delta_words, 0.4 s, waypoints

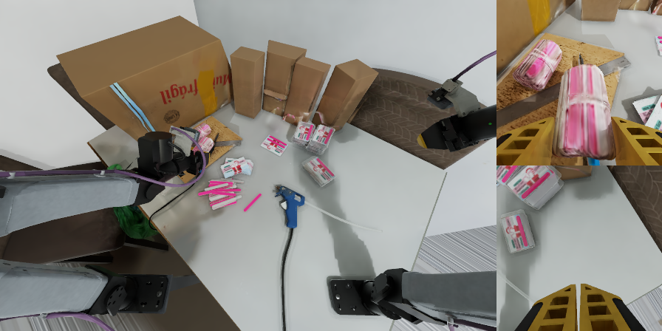R 425 328 265, -14 92 37, 94 1 33, 0. L -171 479 337, 32 55 77, 93 -2 -38, 47. Camera 547, 0 86 51, 100 0 0

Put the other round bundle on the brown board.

R near 1 tipaway 0 L left 59 up 15 near 4 tipaway 6 cw 5 tipright 1 close 12
